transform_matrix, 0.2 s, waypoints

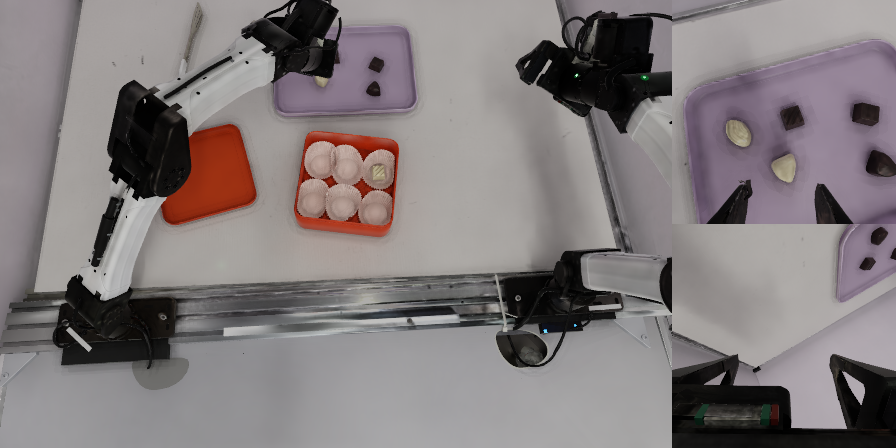R 351 -371 184, 67 13 -73, 29 86 42, 90. L 487 16 99, 60 -21 -77, -33 -95 0, 38. Camera -151 18 890, 34 -2 -94, -6 -100 0
right matrix: -0.685 0.291 0.668 0.351 0.496 0.858 0.135 -0.371 -0.534 0.424 -0.732 0.184; gripper: 0.090
left matrix: 0.732 -0.326 0.598 0.487 -0.253 -0.945 -0.206 0.016 0.633 -0.001 -0.774 0.099; gripper: 0.038

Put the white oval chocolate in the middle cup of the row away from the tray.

right matrix: -0.685 0.290 0.669 0.352 0.496 0.858 0.135 -0.371 -0.535 0.424 -0.731 0.184
left matrix: 0.748 -0.112 0.654 0.521 -0.074 -0.994 -0.086 0.041 0.659 0.016 -0.752 0.089; gripper: 0.039
